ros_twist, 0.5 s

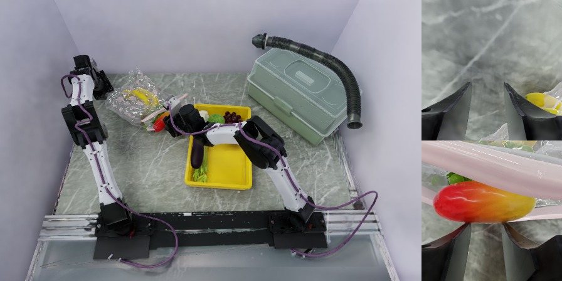R 406 168 45, 57 72 -40, 78 -62 -1, 38. L 582 456 38, 56 2 -83, 40 -88 25, 40. Camera -206 22 942, 51 -2 -86, -2 -100 1

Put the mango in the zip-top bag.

right_twist: {linear: {x: 0.011, y: 0.018, z: -0.009}, angular: {x: 0.03, y: -0.01, z: -0.01}}
right_gripper: {position: 0.038}
left_twist: {linear: {x: 0.001, y: 0.004, z: 0.001}, angular: {x: 0.01, y: -0.01, z: 0.01}}
left_gripper: {position: 0.040}
